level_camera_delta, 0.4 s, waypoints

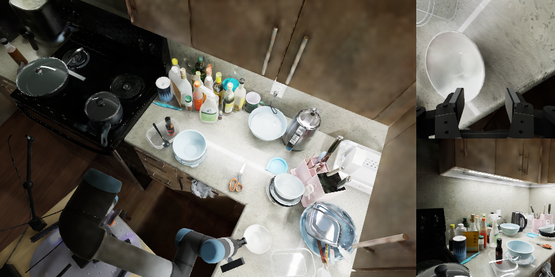R 143 1245 110, 42 89 16, -84 45 -31, 42. Camera 1392, 1 89 45, 100 -1 0

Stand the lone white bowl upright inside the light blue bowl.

R545584511500500500501
